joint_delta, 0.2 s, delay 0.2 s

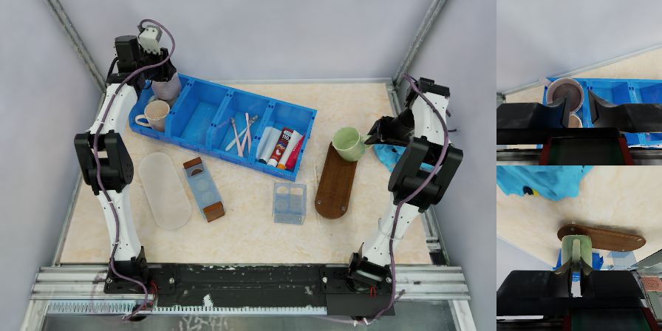R joints -21 117 104 -75 -12 79, 394 -382 126, 10 18 -98, -98 18 -7, 13. L joints 1 128 118 -15 20 4, 635 258 210, 85 -33 -41, -33 -94 8, 36. Camera -159 -26 964, 49 2 -87, 0 -100 -3

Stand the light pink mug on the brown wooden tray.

R504518495484521494487 L499498497503502501501
